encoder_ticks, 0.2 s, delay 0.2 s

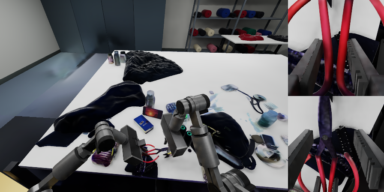R joints 141 -109 -102 -80 -4 126 96, 479 -113 182, 12 3 -99, -96 -23 -13, 36. L joints -109 -99 143 -100 -21 85 16, 475 -13 133, 13 -55 -82, -97 -24 0, 21. Torso joints 666. Base. Camera 140 -1 763, 79 1 -61, 1 -100 0
3653,807,885,1143,2006,3478,3145,36,807,921,3676,911,1805,3016,2228,21,666,0,0,2048

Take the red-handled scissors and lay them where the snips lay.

3576,861,864,892,2018,3544,3123,35,807,921,3676,911,1805,3016,2228,0,666,0,0,2045
